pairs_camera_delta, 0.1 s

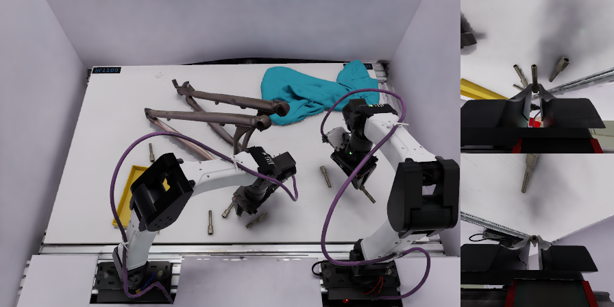R 360 80 939, 7 58 81, 81 -51 29, 17. L 35 164 960, -5 44 90, 71 65 -28, 17. Camera 953, -2 -51 -86

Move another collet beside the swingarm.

R: rotation rx=-0.1 ry=+0.0 rz=-0.1 grip=-17 | L: position x=+13 y=-7 z=+12 rotation rx=-3.2 ry=+3.5 rz=-0.3 grip=-17
